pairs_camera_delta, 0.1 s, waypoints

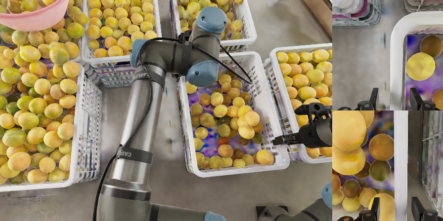R 428 117 680, -15 30 94, 98 -4 17, 45. L 70 -131 748, -14 30 94, 98 -6 17, 45. Camera 958, 1 -29 -96

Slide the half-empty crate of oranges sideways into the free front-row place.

R: position x=-1 y=+6 z=+22 rotation rx=-0.2 ry=+0.2 rz=-0.7 grip=-6 | L: position x=-1 y=+6 z=+24 rotation rx=-0.2 ry=+0.0 rz=+0.0 grip=-5
